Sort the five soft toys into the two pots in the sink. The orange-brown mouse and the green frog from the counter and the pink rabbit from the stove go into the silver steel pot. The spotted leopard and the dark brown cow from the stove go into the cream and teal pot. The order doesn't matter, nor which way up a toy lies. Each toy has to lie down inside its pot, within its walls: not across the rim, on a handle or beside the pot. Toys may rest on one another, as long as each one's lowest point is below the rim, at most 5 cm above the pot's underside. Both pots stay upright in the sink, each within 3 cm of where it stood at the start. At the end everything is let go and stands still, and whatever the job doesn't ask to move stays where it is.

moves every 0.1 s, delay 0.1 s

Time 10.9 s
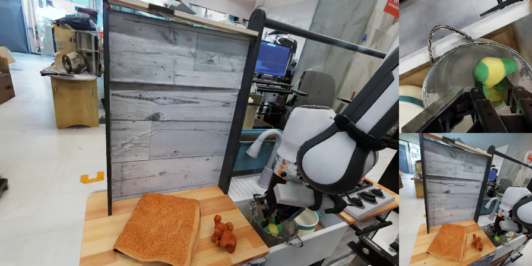C523 R567606348499600496400499502028e603445300

R501511506504498500490
R501508506504498500490
R501505506504499499516
R501502506504499499516
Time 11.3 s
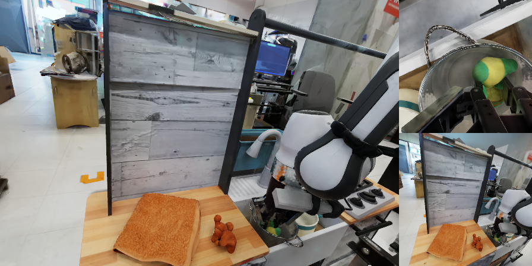C523 R567609348499600496400499502028e603448301

R501501506504499499516
R501500505504499499509
R501500504504499499500
R501500503503499500500
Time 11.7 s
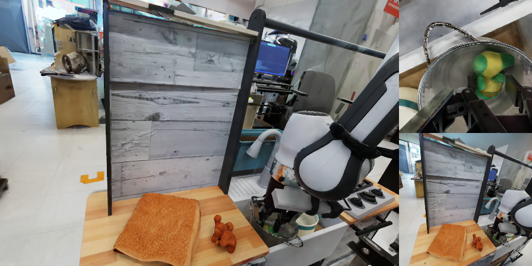C523 R567609349499600497400499501044e602448301

hold
hold
R502500499
R501499498
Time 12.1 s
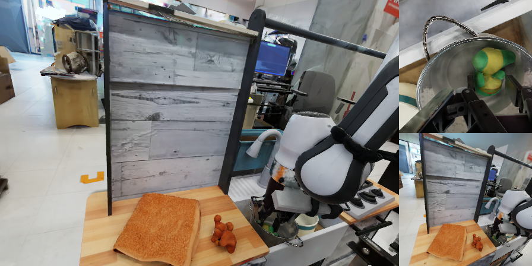C523 R567609350499600499400499500044e602449301

R501499498
R501499498
R501499498
R500498499
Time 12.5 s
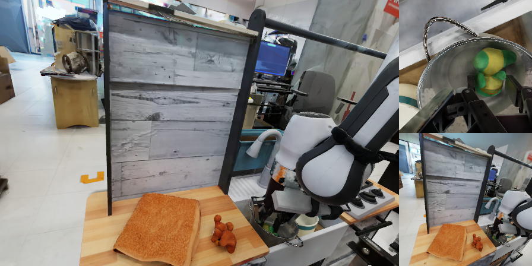C523 R567609350499600499400499501044e602449301

R500498499
R500498500
R500498500
R500498500
R500498500
R500498500
R500498500
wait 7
R499488499
R500475499
R500463499
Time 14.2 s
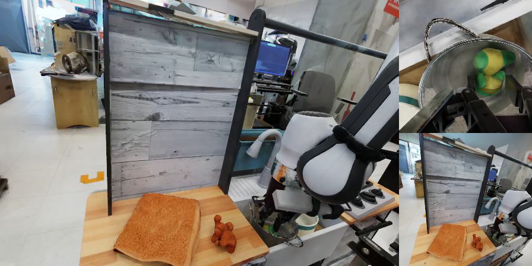C523 R567607350499600500400499501044e602446300

R500454498
R494455492
R487458485
R478465479498499498505
